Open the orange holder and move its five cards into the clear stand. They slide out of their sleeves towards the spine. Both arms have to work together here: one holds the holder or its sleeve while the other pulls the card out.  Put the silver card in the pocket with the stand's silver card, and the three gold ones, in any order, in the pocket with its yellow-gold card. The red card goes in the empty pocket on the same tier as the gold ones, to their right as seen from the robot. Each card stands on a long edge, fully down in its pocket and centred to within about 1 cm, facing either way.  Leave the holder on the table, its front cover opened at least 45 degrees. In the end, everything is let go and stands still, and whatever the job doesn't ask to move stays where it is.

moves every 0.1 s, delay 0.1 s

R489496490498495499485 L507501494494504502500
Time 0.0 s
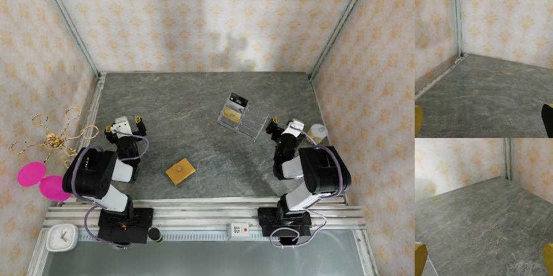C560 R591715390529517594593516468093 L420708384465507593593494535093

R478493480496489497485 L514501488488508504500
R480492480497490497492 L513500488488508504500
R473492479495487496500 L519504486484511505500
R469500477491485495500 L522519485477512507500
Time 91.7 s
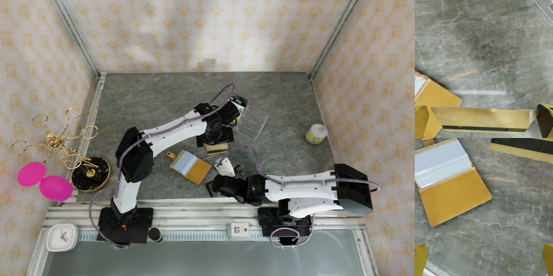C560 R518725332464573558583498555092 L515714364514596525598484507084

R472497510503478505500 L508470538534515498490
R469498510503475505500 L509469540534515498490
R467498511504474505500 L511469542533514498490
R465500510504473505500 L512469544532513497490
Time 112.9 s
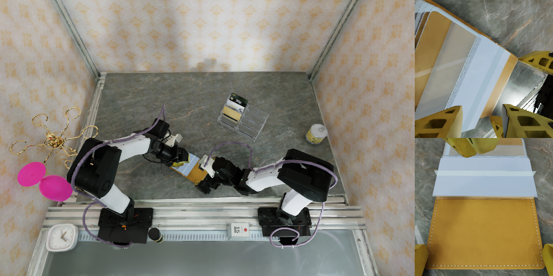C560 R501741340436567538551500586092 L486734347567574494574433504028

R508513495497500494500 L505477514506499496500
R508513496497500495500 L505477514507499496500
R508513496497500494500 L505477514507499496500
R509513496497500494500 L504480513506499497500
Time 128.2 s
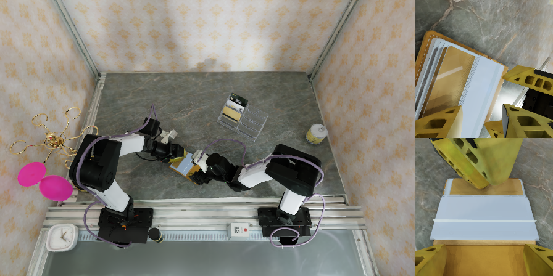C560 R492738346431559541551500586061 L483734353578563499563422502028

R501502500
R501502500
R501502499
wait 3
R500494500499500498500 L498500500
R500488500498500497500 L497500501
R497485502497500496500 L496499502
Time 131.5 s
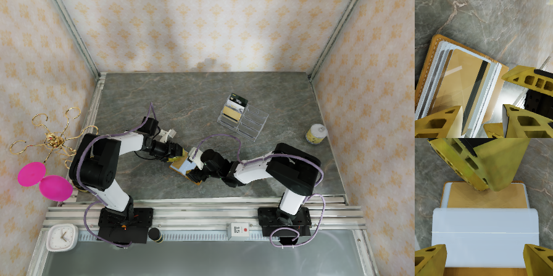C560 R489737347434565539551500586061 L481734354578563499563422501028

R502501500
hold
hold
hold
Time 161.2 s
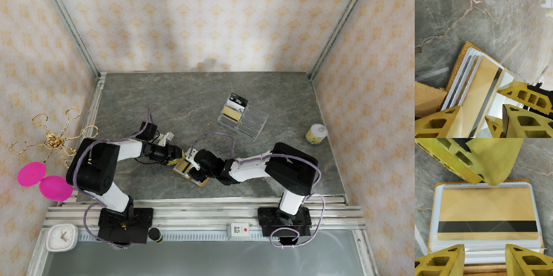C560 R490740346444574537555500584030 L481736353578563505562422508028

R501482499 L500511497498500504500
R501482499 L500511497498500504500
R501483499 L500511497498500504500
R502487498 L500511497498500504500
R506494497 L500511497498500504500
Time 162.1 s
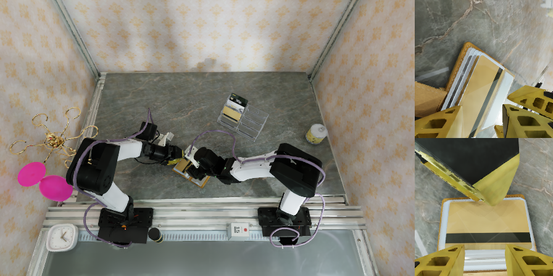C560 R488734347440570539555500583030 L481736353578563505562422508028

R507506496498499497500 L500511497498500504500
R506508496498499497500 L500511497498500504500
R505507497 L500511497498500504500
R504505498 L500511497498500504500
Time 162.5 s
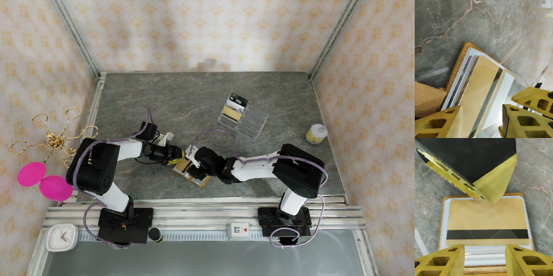C560 R489735346442572538555500583030 L481736353578563505562422508028

R503504498 L500511497498500504500
R502503499 L500511497498500504500
L500511497498500504500
L500511497498500504500
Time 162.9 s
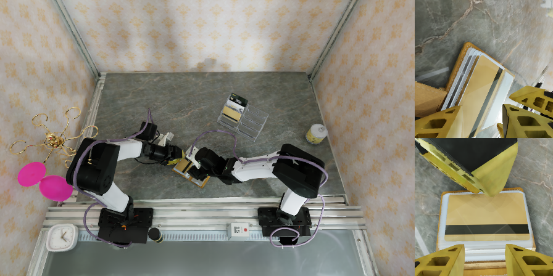C560 R490736346442572538555500583030 L481736353578563505562422508028

L500511497498500504500
R497500503 L500511497498500504500
R494500505 L500511497498500504500
R493499505 L500511497498500504500
R491499506 L500511497498500504500
R489499507 L500511497498500504500
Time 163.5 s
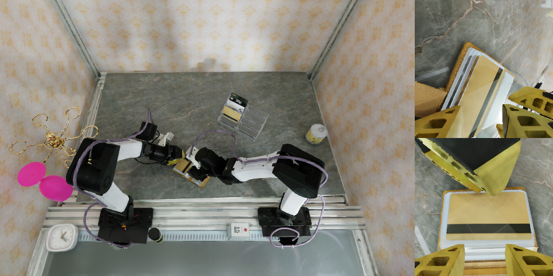C560 R490736345442573537555501584030 L481736353578563505562422508028

R489499508 L500511497498500504500
R490501508 L500511497498500504500
R492504507 L500511497498500504500
R492505506 L500511497498500504500
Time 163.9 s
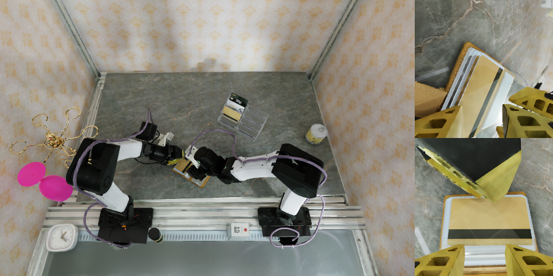C560 R489735346442572537555501584030 L481736353578563505562422508028

R492506506 L500511497498500504500
R491506506 L500511497498500504500
R491504507 L500511497498500504500
R490502507 L500511497498500504500
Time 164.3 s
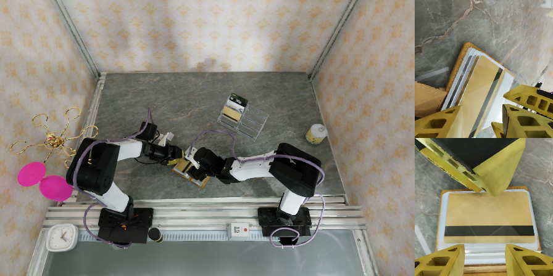C560 R489738346443574536555501584030 L481736353578563505562422508028

R490499507502499502500 L500511497498500504500
R490498507502499502500 L500511497498500504500
R490498507502499502500 L500511497498500504500
R490498508503500502500 L500511497498500504500
R491497507502500502500 L500511497498500504500
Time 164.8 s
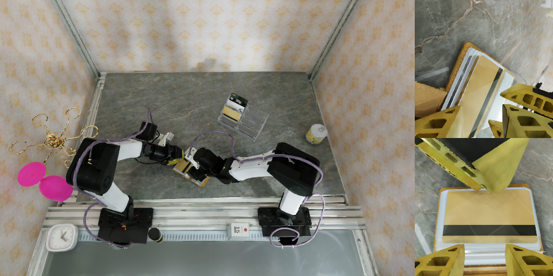C560 R489739346443574536554501584030 L481736353578563505562422508028

R492495505502500502500 L500511497498500504500
R493495505502500502500 L500511497498500504500
R493495505502500502500 L500511497498500504500
R493495505502500503500 L500511497498500504500
R493495505502500503500 L500511497498500504500
R493495505502500503500 L500511497498500504500
R493495505502500503500 L500511497498500504500
R493495505502500503500 L500511497498500504500
R493495505502500503500 L500511497498500504500
R493495505502500503500 L500511497498500504500
R497495502502500503540 L500511497498500504500
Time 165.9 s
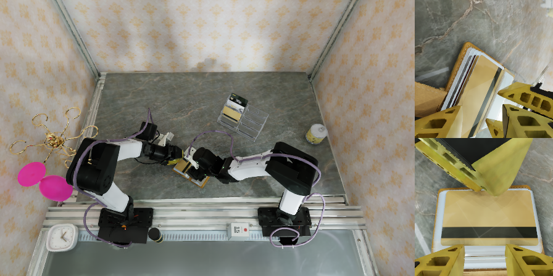C560 R488739346444574536554500584030 L481736353578563505562422508028

R500496501502500503540 L500511497498500504500
R501497496501499504540 L500511497498500504500
R499498489501498504524 L500511496498500504500
R500500487501497506515 L500511496498500504500
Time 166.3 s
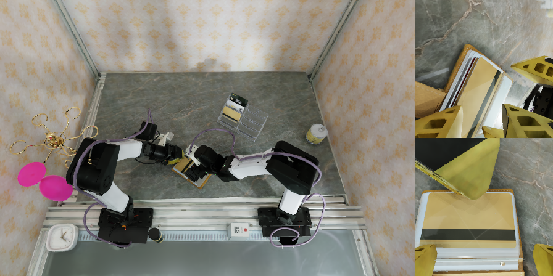C560 R490738350445573540557498582083 L481736353578563506562422507028

R501501484501496506500 L500511495497500504500
R501502484503496510500 L500511495497500504500
R501502484506496512500 L500511495497500504500
R501502485507496513500 L500511495497500504500
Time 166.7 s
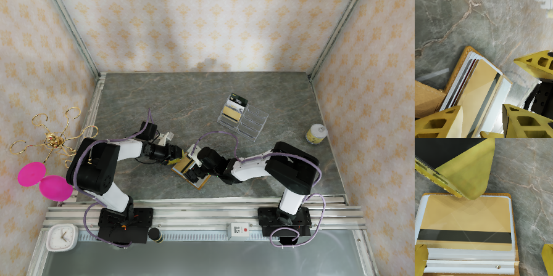C560 R490738350440567543557498582092 L481736353578563506562422507028

R500501488507497512500 L500511495497500504500
R500500492505498510500 L500511495497500504500
R500500493504498507500 L500511495497500504500
R500501493502498504500 L500511495497500504500
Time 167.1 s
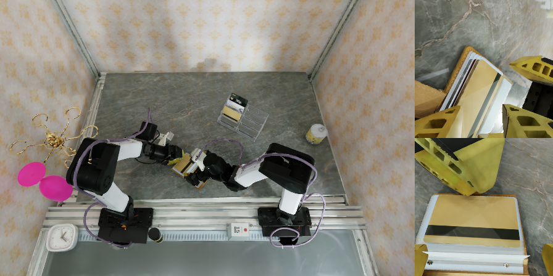C560 R489738349431556546556500583092 L481736353578563506562422507028

R501504493 L500511495497500504500
R504507491 L500511495497500504500
R506508491 L500511495497500504500
R506509490 L500511495497500504500
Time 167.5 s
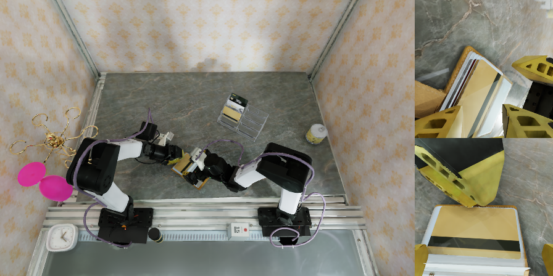C560 R488737349429553547555500583092 L481736353578563506562422507028

R506509490498499498500 L500511495497500504500
R507509490498499498500 L500511495497500504500
R507509490498499497500 L500511495497500504500
R507509491498499497500 L500511495497500504500
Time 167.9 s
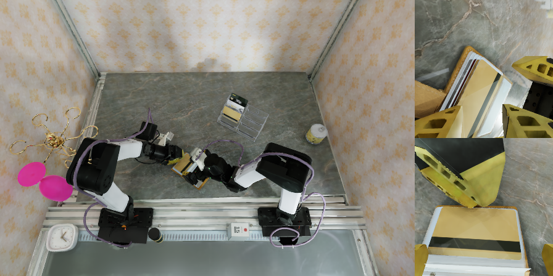C560 R488737349429553547555500583092 L481736353578563506562422507028

R505506493 L500511495497500504500
R503504496 L500511495497500504500
R502502498 L500511495497500504500
L500511495497500504500
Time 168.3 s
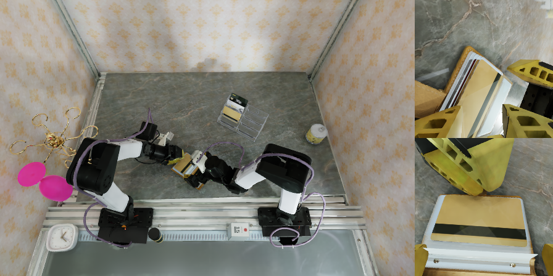C560 R489739347430555546554500584092 L481736353578563506562422507028

L500511495497500504500
L500511495497500504500
L500511495497500504500
L500511495497500504500
L500511495497500504500
L500511495497500504500
L500511495497500504500
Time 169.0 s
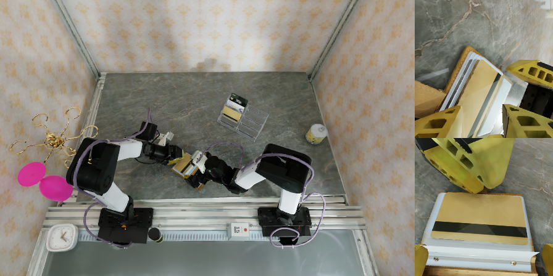C560 R490740347430555545554500584092 L481736353578563506562422507028

L500511495497500504500
R500498500 L500511495497500504500
R500498500 L500511495497500504500
R500498499500503501500 L500511495497500504500
R500497498500506501500 L500511495497500504500
R500497498500507501500 L500511495497500504500
R501497499500507501500 L500511495497500504500
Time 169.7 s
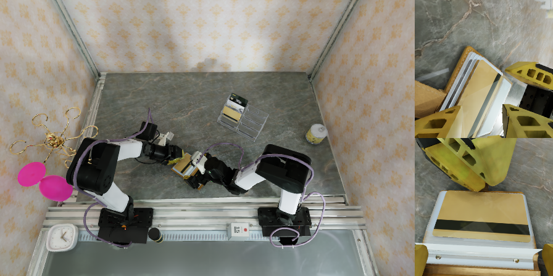C560 R490740346431556546556500583092 L481736353578563506562422507028

R500498498500505501500 L499511495497500504500
R500498498500504501500 L499511495497500504500
R499498500500503501500 L500511495497500504500
R499498502501503500500 L500511495497500504500
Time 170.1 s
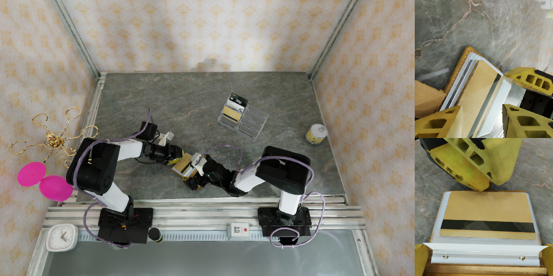C560 R489740344432555548557500582092 L481736353578563506562422507028

R499498503501503500500 L499511495497500504500
R498499504501503500500 L499511495497500504500
R498498504501503501500 L499511495497500504500
R498498505 L499511495497500504500
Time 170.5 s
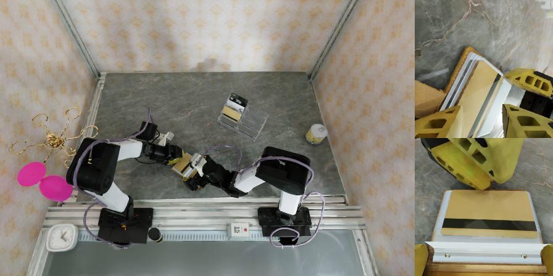C560 R489740344432556548558500582092 L481736353578563506562422507028

R498498505 L499511495497500504500
R498498505 L499511495497500504500
R498498504 L500511495497500504500
R497498503 L500511495497500504500
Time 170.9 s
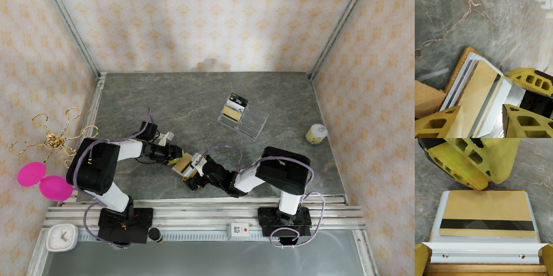C560 R489740344433556549559500581092 L481736353578563506562422507028

R497498502 L499511495497500504500
R496498502 L499511495497500504500
R496499502 L499511495497500504500
R497500501 L500511495497500504500
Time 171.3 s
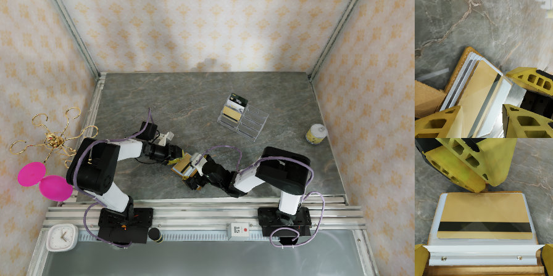C560 R489739345433555550560500580092 L481736353578563506562422507028

L500511495497500504500
L499511495497500504500
L499511495497500504500
L499511495497500504500
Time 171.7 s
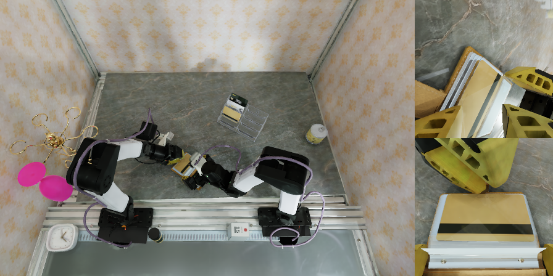C560 R489740345433555550560500580092 L481736353578563506562422507028

L499511495497500504500
L500511495497500504500
L499511495497500504500
L499511495497500504500
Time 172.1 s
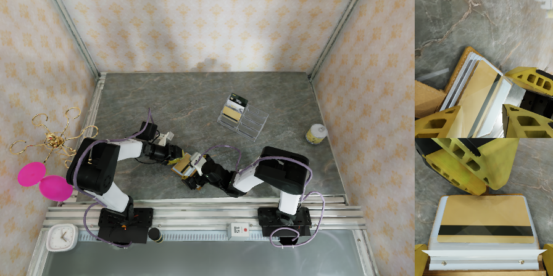C560 R489739345433554550560500580092 L481736353578563506562422507028

R499500500 L499511495497500504500
R499500501 L500511495497500504500
R498500501 L500511495497500504500
R498500501 L499511495497500504500
R498500502 L499511495497500504500
L500511495497500504500
L499511495497500504500
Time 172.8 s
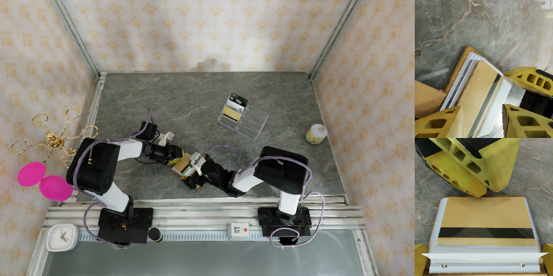C560 R488739346433554551560500580092 L481736353578563506562422507028

L499511495497500504500
L499511495497500504500
L499511495497500504500
L499511495497500504500
L500511495497500504500
L499511495497500504500
L499511495497500504500
L499511495497500504500
R500502499 L499511495497500504500
L499511495497500504500
L500511495497500504500
L500511495497500504500
R500502500 L499511495497500504500
R500503500 L499511495497500504500
R500503500 L499511495497500504500
R500503500 L499511495497500504500
R500502500 L499511495497500504500
R500502500 L499511495497500504500
R500502500 L499511495497500504500
R501502500 L499511495497500504500
R500502500 L499511495497500504500
R500502500 L499511495497500504500
R500502500 L499511495497500504500
R501502500 L499511495497500504500
R501502500 L499511495497500504500
R500502499 L499511495497500504500
R500502499 L499511495497500504500
R501502500 L499511495497500504500
R501502500 L499511495497500504500
R501502500 L499511495497500504500
R500502500499499499500 L499511495497500504500
R500502500 L499511495497500504500
R500502500499498500500 L499511495497500504500
R500502499 L499511495497500504500
R500502499 L499511495497500504500
R500502499 L499511495497500504500
R500502499 L499511495497500504500
R500502499 L499511495497500504500
R500502499 L499511495497500504500
R500502499 L499511495497500504500
R500502499 L499511495497500504500
R500502499 L499511495497500504500
R500502499 L499511495497500504500
R500502499 L499511495497500504500
R499502499 L499511495497500504500
R500502499 L499511495497500504500
R500502499499498500490 L499511495497500504500
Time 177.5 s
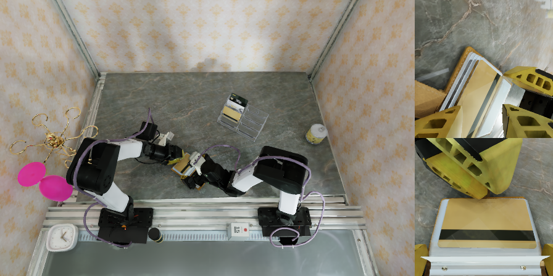C560 R488739346433554550560500580092 L481736353578563506562422507028

R500502499499498500490 L499511495497500504500
R500502499499498500494 L499511495497500504500
R500502499 L499511495497500504500
R500502498 L499511495497500504500
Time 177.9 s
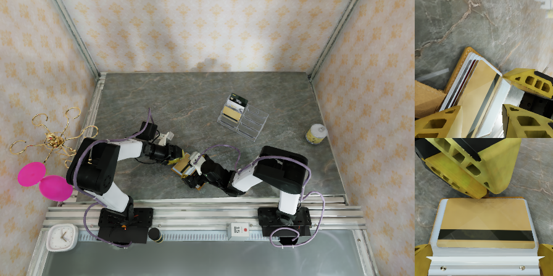C560 R488739346433554550560500580084 L481736353578563506562422507028

R500501498 L499511495497500504500
R500502498 L499511495497500504500
R500502498 L499511495497500504500
R500502498 L499511495497500504500
R500502498 L499511495497500504500
R500501498 L499511495497500504500
R500501498 L499511495497500504500
R500502498 L499511495497500504500
R500501498 L499511495497500504500
R500502498 L499511495497500504500
R500501498 L499511495497500504500
R500502498 L499511495497500504500
R500502498 L499511495497500504500
R500502498 L499511495497500504500
R500501498 L499511495497500504500
R501501497 L499511495497500504500
R502501497 L499511495497500504500
R503501497 L499511495497500504500
R503501496 L499511495497500504500
R504501496 L499511495497500504500
R505501495 L499511495497500504500
R506501494 L499511495497500504500
R507501494 L499511495497500504500
R508500493 L499511495497500504500
R508501493 L499511495497500504500
R508501493 L499511495497500504500
R508501493 L499511495497500504500
R508500493 L499511495497500504500
R508501493 L499511495497500504500
R508501493 L499511495497500504500
R505500496 L499511495497500504500
R502499499 L499511495497500504500
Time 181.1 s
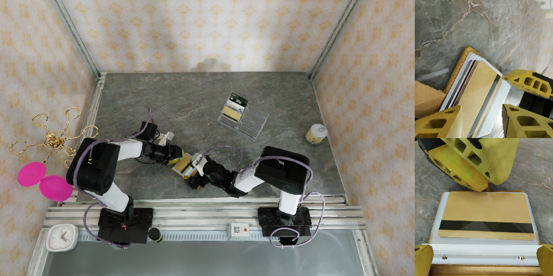C560 R489740344432555548558501581083 L481736353578563506562422507028

R500498501 L499511495497500504500
R499496502 L499511495497500504500
R499496502 L499511495497500504500
R499496503 L499511495497500504500
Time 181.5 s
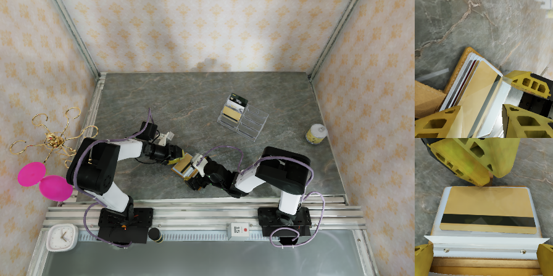C560 R490740344432556547558501582083 L481736353578563506562422507028

R499497502 L499511495497500504500
R499497502 L499511495497500504500
R499498501 L499511495497500504500
R499498502 L499511495497500504500
R499498501 L499511495497500504500
R499498502 L499511495497500504500
R498498502501502500510 L499511495497500504500
R498497503501503500510 L499511495497500504500
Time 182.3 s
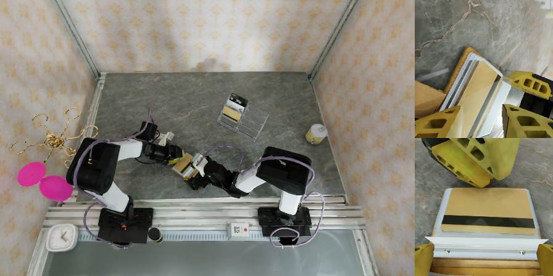C560 R490740344432555547558501582085 L481736353578563506562422507028

R498496504501503500506 L499511495497500504500
R497495505501503500500 L499511495497500504500
R495495504 L499511495497500504500
R495496504 L499511495497500504500
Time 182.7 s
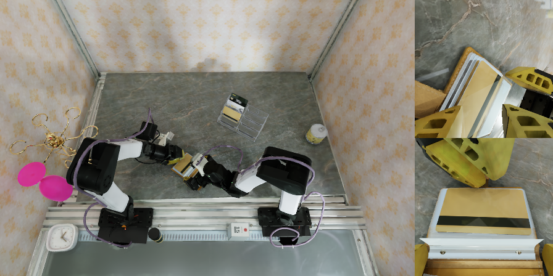C560 R490740345433556549559500581092 L481736353578563506562422507028

R495497504 L499511495497500504500
R495498503 L499511495497500504500
R495499503 L499511495497500504500
R495500504 L499511495497500504500
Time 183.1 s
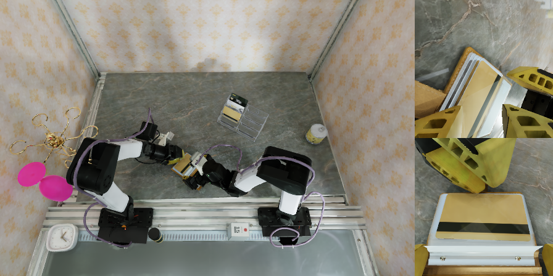C560 R489739345433555550560500580092 L481736353578563506562422507028

R496501503 L499511495497500504500
R497502503 L499511495497500504500
R498503502 L499511495497500504500
R499504502 L499511495497500504500
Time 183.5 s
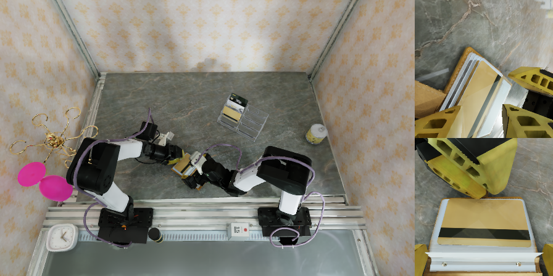C560 R488738346433554550560500580092 L481736353578563506562422507028

R499504502 L499511495497500504500
R498504502 L499511495497500504500
R499504502 L499511495497500504500
R500505501 L499511495497500504500
R501507500 L499511495497500504500
R501505500 L499511495497500504500
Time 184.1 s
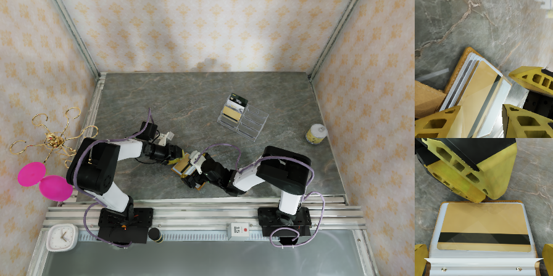C560 R488738346433554551560500580092 L481736353578563506562422507028

R501503500 L499511495497500504500
L499511495497500504500
L499511495497500504500
L499511495497500504500
R499500500 L499511495497500504500
R498500500 L499511495497500504500
L499511495497500504500
L499511495497500504500
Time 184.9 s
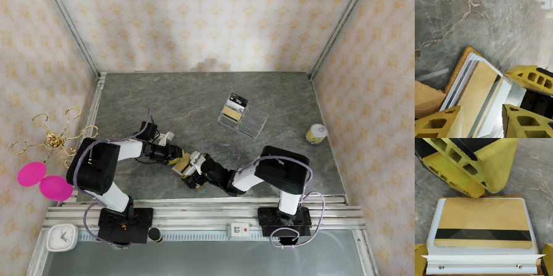C560 R488739346434555550560500580092 L481736353578563506562422507028

L499511495497500504500
L499511495497500504500
L499511495497500504500
L499511495497500504500
L499511495497500504500
L499511495497500504500
L499511495497500504500
L499511495497500504500
L499511495497500504500
L499511495497500504500
L499511495497500504500
R499499500501500500490 L499511495497500504500
R499499500501500500490 L499511495497500504500
R500499501501501500493 L499511495497500504500
R500499500501500500495 L499511495497500504500
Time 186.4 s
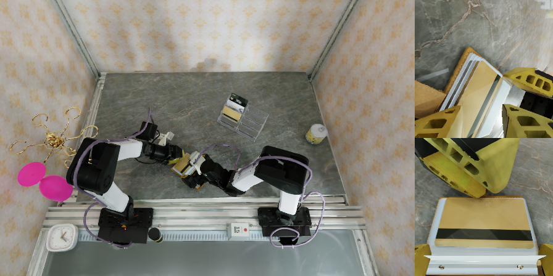C560 R488739346434555551561500579086 L481736353578563506562422507028

L499511495497500504500
L499511495497500504500
L499511494497500504500
R499499500501500500507 L499511495497500504500
L499511495497500504500
L499511495497500504500
L499511494497500504500
L499511495497500504500
L499511495497500504500
L499511494497500504500
L499511495497500504500
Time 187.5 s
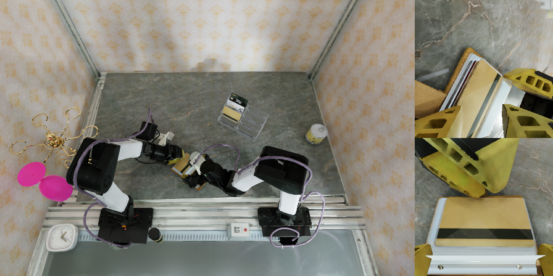C560 R488739346434555551561499579084 L481736353578563506562422507028

L499511495497500504500
L499511494497500504500
L499511494497500504500
L499511494497500504500
L499511495497500504500
L499509496498500503500
L500506497498500502500
L500504498499500501500
L500501500
hold
R500499500
R501499499
R502499499
R503499498
R504499497
R506499496
R507498495
R507499495
R507499495
R507499495
R507499495
R507499495
R507499496
